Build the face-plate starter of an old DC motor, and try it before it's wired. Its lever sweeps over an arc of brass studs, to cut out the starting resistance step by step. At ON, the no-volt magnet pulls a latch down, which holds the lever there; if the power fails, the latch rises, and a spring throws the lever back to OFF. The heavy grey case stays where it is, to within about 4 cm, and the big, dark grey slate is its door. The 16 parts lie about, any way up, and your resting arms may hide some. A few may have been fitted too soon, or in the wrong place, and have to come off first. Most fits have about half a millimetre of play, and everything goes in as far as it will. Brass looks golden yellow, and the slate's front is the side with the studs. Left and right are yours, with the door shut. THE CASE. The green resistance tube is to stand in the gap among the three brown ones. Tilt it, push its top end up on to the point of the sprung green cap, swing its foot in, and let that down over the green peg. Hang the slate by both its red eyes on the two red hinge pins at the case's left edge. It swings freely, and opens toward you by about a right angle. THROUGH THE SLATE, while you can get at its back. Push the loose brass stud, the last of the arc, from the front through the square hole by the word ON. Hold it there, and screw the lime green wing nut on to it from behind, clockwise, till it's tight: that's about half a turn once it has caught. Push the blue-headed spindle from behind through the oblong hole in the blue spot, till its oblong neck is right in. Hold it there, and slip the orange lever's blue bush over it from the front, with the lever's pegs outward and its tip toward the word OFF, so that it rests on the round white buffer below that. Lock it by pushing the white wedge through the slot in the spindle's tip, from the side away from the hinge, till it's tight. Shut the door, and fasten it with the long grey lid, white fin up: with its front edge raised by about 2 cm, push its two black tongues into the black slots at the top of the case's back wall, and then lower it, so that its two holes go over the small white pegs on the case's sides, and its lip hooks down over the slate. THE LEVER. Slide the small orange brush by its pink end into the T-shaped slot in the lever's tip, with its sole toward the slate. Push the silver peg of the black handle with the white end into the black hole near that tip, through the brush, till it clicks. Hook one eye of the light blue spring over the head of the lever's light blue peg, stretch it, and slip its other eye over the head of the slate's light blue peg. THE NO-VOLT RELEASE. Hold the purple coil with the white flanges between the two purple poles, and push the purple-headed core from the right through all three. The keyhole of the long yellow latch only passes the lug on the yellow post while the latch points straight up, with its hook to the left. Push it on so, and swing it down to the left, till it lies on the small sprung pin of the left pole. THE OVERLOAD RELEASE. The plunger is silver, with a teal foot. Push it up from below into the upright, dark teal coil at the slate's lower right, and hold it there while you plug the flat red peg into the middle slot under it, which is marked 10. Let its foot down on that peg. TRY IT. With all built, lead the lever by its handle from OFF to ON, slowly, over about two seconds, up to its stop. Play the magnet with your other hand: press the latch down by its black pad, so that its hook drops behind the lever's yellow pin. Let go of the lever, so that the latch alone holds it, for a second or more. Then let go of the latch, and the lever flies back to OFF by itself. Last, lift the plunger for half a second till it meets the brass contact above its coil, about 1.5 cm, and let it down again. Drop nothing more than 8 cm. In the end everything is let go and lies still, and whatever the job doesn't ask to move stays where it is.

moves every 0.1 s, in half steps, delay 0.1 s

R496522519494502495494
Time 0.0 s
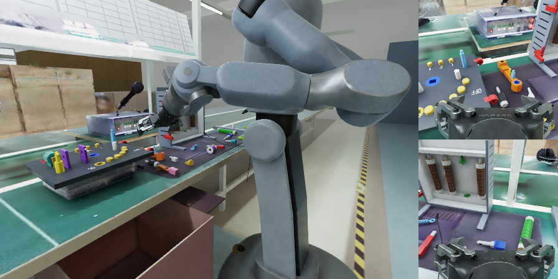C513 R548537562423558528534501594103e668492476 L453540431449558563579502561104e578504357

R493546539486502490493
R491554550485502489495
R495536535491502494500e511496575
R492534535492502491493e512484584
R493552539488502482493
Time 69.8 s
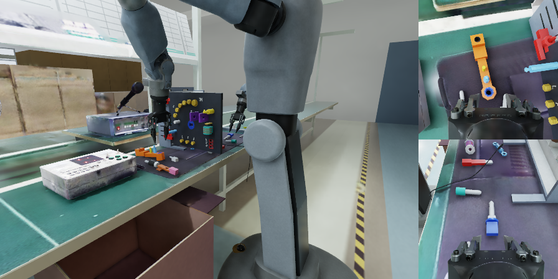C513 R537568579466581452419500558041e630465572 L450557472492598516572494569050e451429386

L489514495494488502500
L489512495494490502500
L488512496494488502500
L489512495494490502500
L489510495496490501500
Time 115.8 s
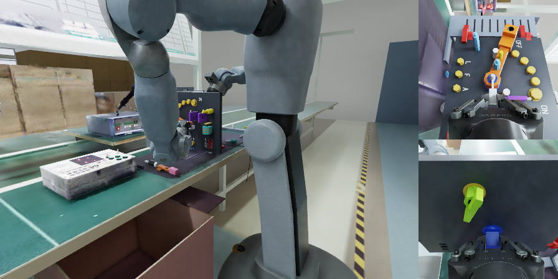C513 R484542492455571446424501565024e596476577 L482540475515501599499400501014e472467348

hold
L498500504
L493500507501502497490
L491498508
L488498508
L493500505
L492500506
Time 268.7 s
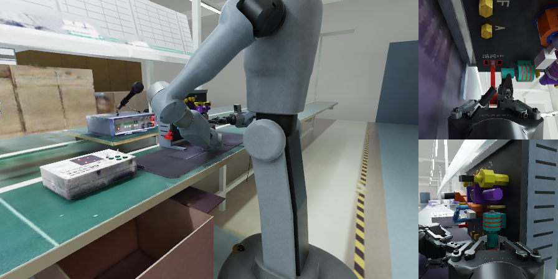C513 R494550563413503451451501587019e623497561 L506558561508502600500400502014e470511413

L490500507
L489498505
L489498505
L493498505
L495500503
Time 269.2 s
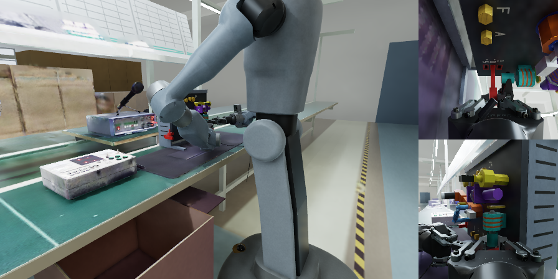C513 R494550563413503451451501587019e623497561 L504558562508502600500400502014e469511414

L497500502
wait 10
L496498501500500500514
L496498501500500500513
L496498501500500500511
L503502498
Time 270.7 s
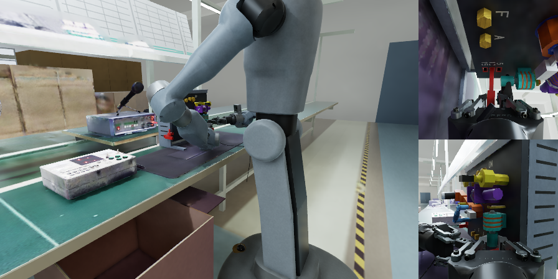C513 R494550562413503451451501587019e623497561 L503558563507502600500400502024e469511414

L505502497
L505502497
L506502498
L504500499
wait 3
L499500474
L498500448
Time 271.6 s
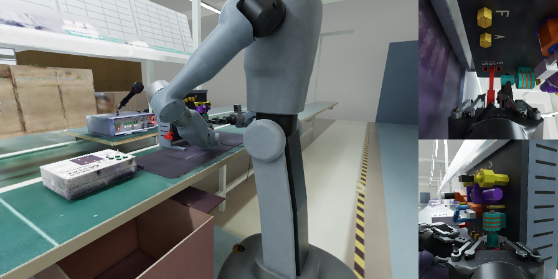C513 R494550563413503451451501587019e623497561 L503558561508502600500400502026e469511413

R500506500 L495488433503496501500
R498510501e495520486 L498468438506494501500
R498510501e497522485 L503472462504496499500
R498506501 L502464467507494500500e508502458
R498508501 L498450458510492500500e510502447
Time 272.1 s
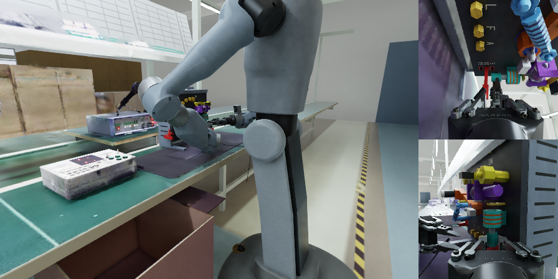C513 R494551563413503451451501587019e623500559 L502554548504500600501400500026e467508401

R498510501 L496448452510490500500
R498506501500500500514 L497442456511490502506
R498500501500500500508e501516487 L498440455511490502506
R498498501500500500506e501518484 L495444455510490500500
L492448452511490498500e517496444
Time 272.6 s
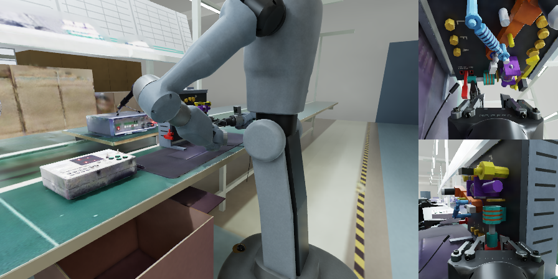C513 R494553563413504451451501587027e623502558 L501542536495491600503400492030e469507389

L484450448512490496500e521496439
L483460454509492496500
R517496510 L474470455510494493505
R535492519 L462474448514494488505
R540496526e521502488 L462488451511494488500e519490453
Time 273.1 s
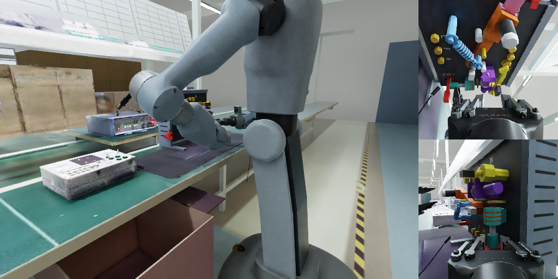C513 R496552563413503451451501587027e624502557 L496531523488482598499402482033e472504376

R541498528e519506485 L459494455510496486500e521492456
R544496528 L450498452510498483500
R548498530 L444502451509498484500
R545480520509502496500 L446502450510496483505
R542464508514504493500 L446500450512496482505
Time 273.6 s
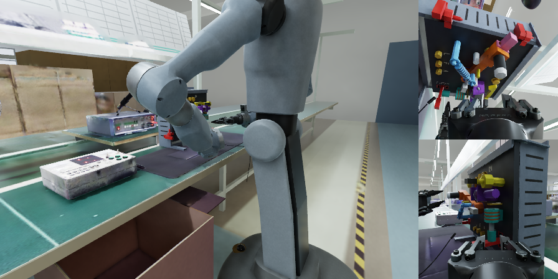C513 R507550570413504451451501587027e630499556 L485530511483475595485405472036e475500366

R538452496516502491500e569434501 L449504450510498483500
R534446482518502490493e569422498 L466502472504498492500e516496477
R530438477520504491493 L487502492e517506486
R528436473520502491495
R527438469519500489500
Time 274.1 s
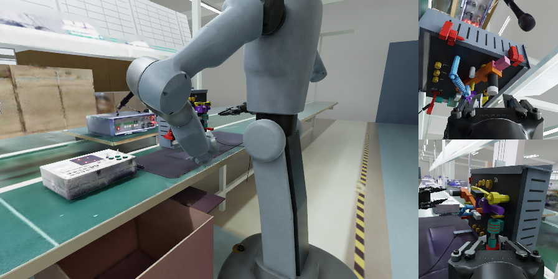C513 R516538570411519458456490589021e644474559 L477530503479472594477408467039e477498361

R530438470520500486500
R529442468520500486500
R529448461520500484494
R533452460518502480494
R520450472515502487500e493398458
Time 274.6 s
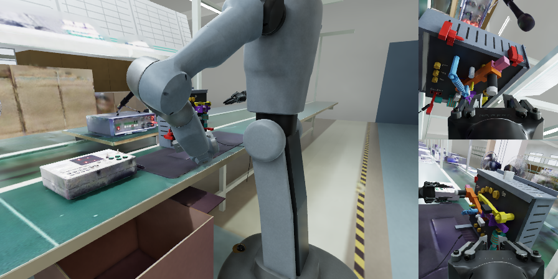C513 R523522566413537467458477588018e635423566 L477530503479472594477408467039e477498361

R500462471512502482495e507428457
R482468471510504476500
R463474467510502472495
R449490465506502469500e484468487
R441500463502502467500e477490506
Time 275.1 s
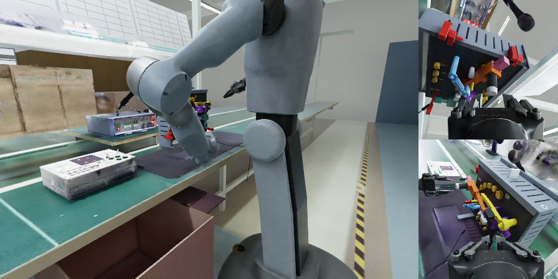C513 R520515561422558476457478588010e630401557 L477530503479472594477409467039e477499361

R433502463500502468500
R438506467501500470500 Le509506496
R449506472501500473500 Le509506496
R460506481501500477500
R476504490501498487500
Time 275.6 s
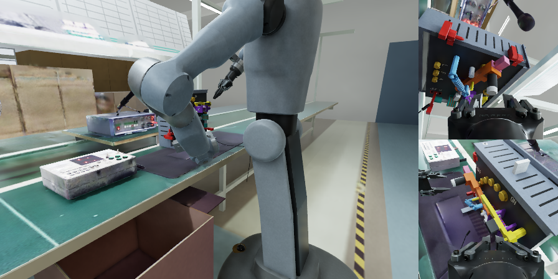C513 R506516554440578479456490589009e618397559 L477530503479472594477409467039e478499361

R480504492500500490491
R480504492500502490491
R477502491502500492500e466494504
R482504495502500492500
R485502496502500492500
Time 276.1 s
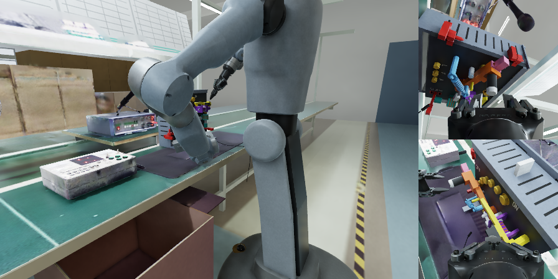C513 R501517552448583479456495590000e607394560 L477530503479472594477409467039e478499361

R488500496500500493500
R488500496501500494500
R488502496501500494500
R487502495501498494500
R491500497
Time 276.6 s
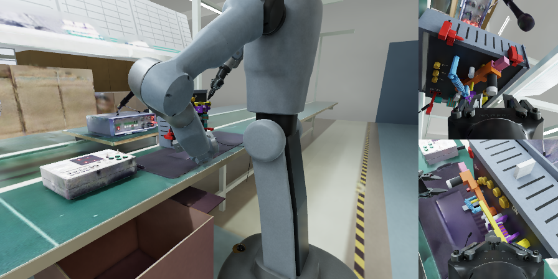C513 R499518551453586480456497590000e601392559 L477530503479472594477409467039e478499360

R494500499
hold
hold
hold
hold
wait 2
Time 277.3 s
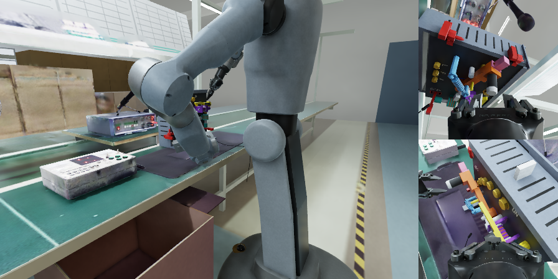C513 R498518551454586480456497590000e600392559 L477530503479472594477409467039e478499361

hold
L492500513499500503500
L484498523499502506500
L480494524499500506500
L481496518498500504500
L489498512
L488496511
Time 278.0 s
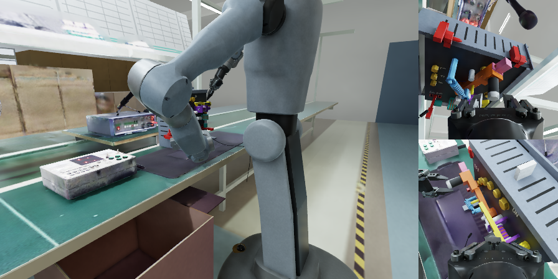C513 R498518551454586480456497590000e599392559 L475529508481472594479408468039e477500363

L494498512
L494496512
L492498510
L491496511
L491498511499498503500e507508500
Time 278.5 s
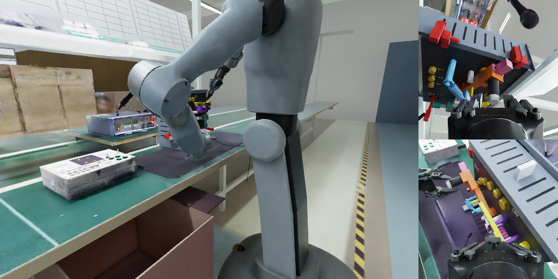C513 R498518551454586480456497590000e599392559 L474529510481472594479407469039e477501364

L493498507499498503461e508506497
L497502499498500501461
L499502498500500500472
L499502498500500500480
L497502499500500500480
